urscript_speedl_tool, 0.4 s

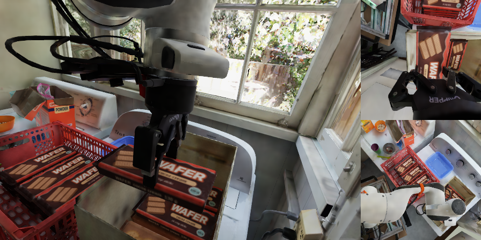R -12 204 249, -3 100 -9, 37 10 92, 75. Camera 482, 4 38 92, 99 -11 0

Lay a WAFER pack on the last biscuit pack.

speedl(in_tool([-0.019, -0.002, 0.023, 0.01, 0.00, 0.01]), a=5)
rq_move(151)
